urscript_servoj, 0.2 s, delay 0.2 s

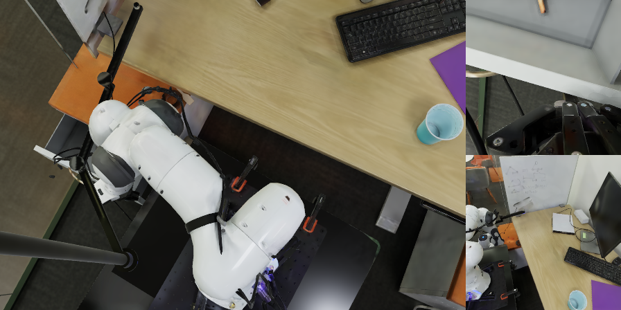R joints 76 90 5 -80 -138 189 16, 439 41 446, 11 16 -98, -94 -29 -15, 0. Camera -2 66 2156, 11 -19 -98, -87 -49 0
servoj([1.3277, 1.5694, 0.0860, -1.3986, -2.4114, 3.2973, 0.2718])
rq_move(255)

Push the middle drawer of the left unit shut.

servoj([1.5464, 1.5049, -0.1461, -1.4593, -2.3442, 3.1808, 0.2676])
